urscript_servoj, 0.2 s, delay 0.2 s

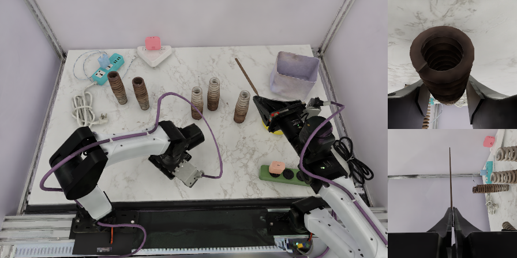R joints 20 40 30 8 -2 90, 273 -156 299, 92 39 -2, -2 -1 -100, 3. L joints -54 94 58 -56 -13 74, 209 139 55, 16 15 -98, -78 62 -3, 47. Camera -184 15 936, 49 1 -87, 2 -100 -1
servoj([0.3427, 0.6899, 0.5287, 0.1325, -0.0343, 1.5721]) # right
rq_move(247) # right
servoj([-0.9361, 1.6385, 1.0197, -0.9772, -0.2255, 1.2985]) # left
rq_move(113) # left

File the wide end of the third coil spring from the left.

servoj([0.3427, 0.6899, 0.5287, 0.1370, -0.0343, 1.5721]) # right
rq_move(255) # right
servoj([-0.9359, 1.6394, 1.0136, -1.0069, -0.2195, 1.2987]) # left
rq_move(246) # left
